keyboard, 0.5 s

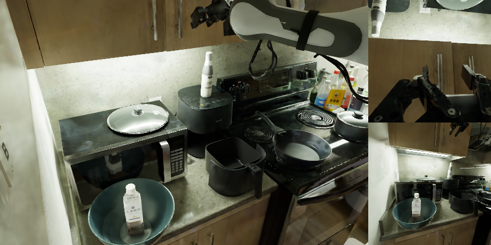R 54 129 850, -45 54 71, -83 2 -55, 56. Camera 827, 0 50 87, 100 0 0

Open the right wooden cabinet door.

> a31 r2 w47 x1
